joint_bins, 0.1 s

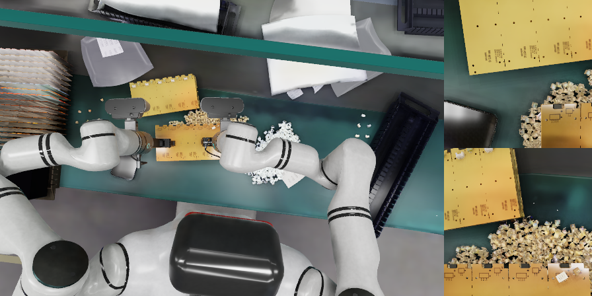R joints 67 113 -128 -89 -125 -91 254, 260 33 70, 7 17 -98, 16 -98 -16, 49. L joints -38 -67 137 121 114 71 -260, 233 190 72, 7 -14 -99, 13 -98 15, 48. Camera 200 9 893, 5 0 -100, 12 -99 0

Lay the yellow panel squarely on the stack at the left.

137 127 127 140 132 136 123 185 130 132 126 125 127 125 132 186
